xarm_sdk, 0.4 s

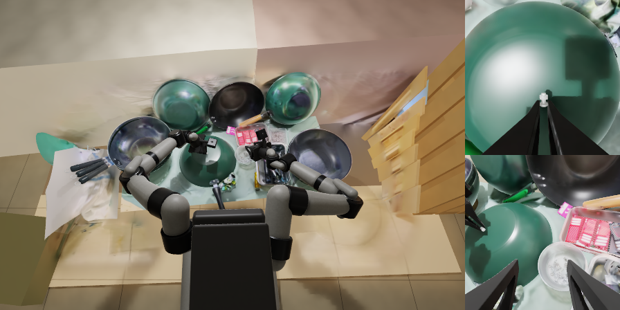R 455 -117 210, 64 54 -54, 50 -83 -23, 49. L 473 115 119, -9 -36 -93, -97 25 0, 8. Camera -157 -1 1313, 46 -2 -89, -2 -100 1
right.set_servo_cartesian([454.8, -116.6, 209.6, -156.6, -53.8, 11.8])
right.set_gripper_position(463)
left.set_servo_cartesian([473.4, 114.8, 119.2, -179.9, -21.8, -104.7])
left.set_gripper_position(74)

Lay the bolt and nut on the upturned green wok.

right.set_servo_cartesian([454.3, -117.1, 208.6, -156.7, -53.6, 11.9])
right.set_gripper_position(470)
left.set_servo_cartesian([474.0, 115.4, 115.3, -180.1, -21.6, -104.6])
left.set_gripper_position(0)
